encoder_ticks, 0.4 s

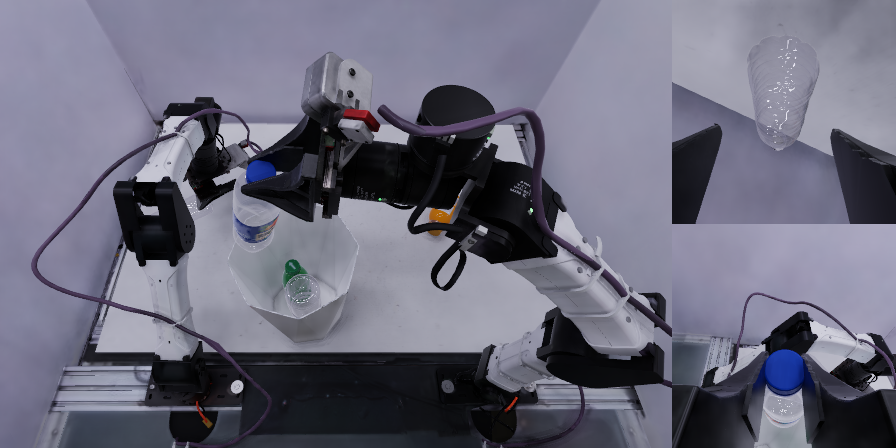R joints 64 88 122 -30 -21 -9, 133 93 551, 10 99 7, 98 -11 19, 29. L joints -2 132 122 -77 -13 53, 442 364 100, 6 23 -97, -80 -57 -18, 93. Camera -110 10 854, 51 0 -86, 0 -100 0
2772,3050,3439,1707,1812,1944,29,2029,3547,3441,1166,1900,2655,93

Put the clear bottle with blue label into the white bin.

2772,3019,3316,1748,1811,1942,22,2029,3547,3441,1166,1900,2655,93
